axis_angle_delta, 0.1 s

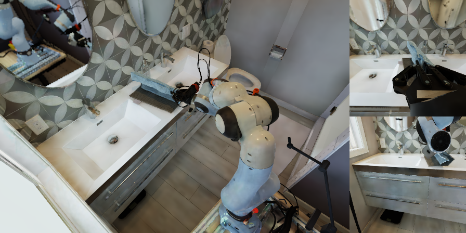R 700 -199 168, 97 17 -16, 17 -98 0, 11. Camera -9 426 1043, 48 -43 -76, -67 -74 0

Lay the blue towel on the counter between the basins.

position: -0.4 4.1 -5.7; rotation: 0.09 0.83 -0.55 0.3; gripper: 0.0
